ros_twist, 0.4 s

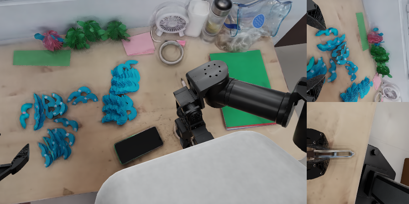R 216 -108 15, -40 -14 -90, -33 94 0, 18. L 268 448 139, 75 -31 -59, -39 -92 -1, 92. Camera 151 34 920, 25 -2 -97, -6 -100 0

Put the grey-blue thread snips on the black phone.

right_twist: {linear: {x: -0.001, y: 0.000, z: 0.037}, angular: {x: 0.00, y: 0.00, z: 0.00}}
right_gripper: {position: 0.000}
left_twist: {linear: {x: 0.000, y: 0.000, z: 0.000}, angular: {x: 0.00, y: 0.00, z: 0.00}}
left_gripper: {position: 0.092}
